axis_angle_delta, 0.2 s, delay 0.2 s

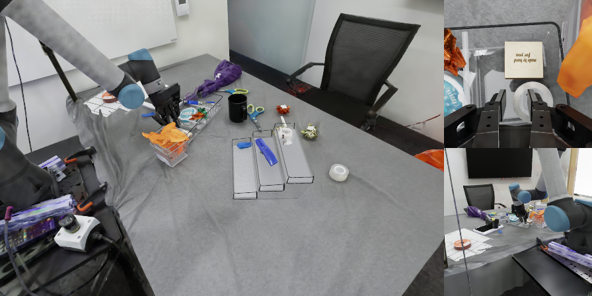R 520 27 46, 10 -34 -93, -92 -39 4, 27. Camera 264 -727 611, 40 62 -67, 81 -58 -6

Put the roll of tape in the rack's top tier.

position: -0.4 0.1 -0.6; rotation: -0.32 0.84 0.44 0.6; gripper: 2.7
